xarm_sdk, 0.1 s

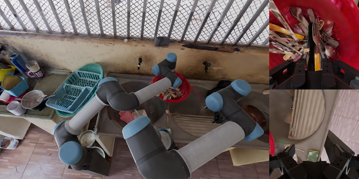R 267 -494 294, -2 3 -100, -97 -23 2, 85. L 650 -314 111, 3 -16 -99, 100 6 2, 26. Camera -118 -49 1072, 56 2 -83, 8 -100 2
right.set_servo_cartesian([266.7, -494.3, 293.8, 179.1, 2.2, -76.8])
right.set_gripper_position(850)
left.set_servo_cartesian([650.1, -314.3, 111.2, 178.8, 9.5, 93.1])
left.set_gripper_position(262)

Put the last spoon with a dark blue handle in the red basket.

right.set_servo_cartesian([266.8, -494.4, 293.8, 179.1, 2.2, -76.8])
left.set_servo_cartesian([637.3, -301.9, 135.0, 174.9, 8.9, 90.0])
left.set_gripper_position(264)
